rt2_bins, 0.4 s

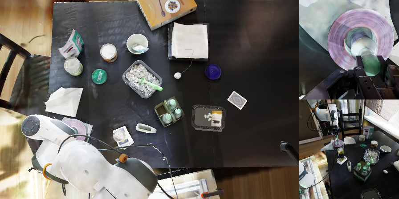R 432 355 159, 0 1 -100, 95 31 0, 26. Camera 283 -24 1352, 18 -4 -98, -20 -98 0

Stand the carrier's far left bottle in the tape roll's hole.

0 128 128 128 128 128 128 255
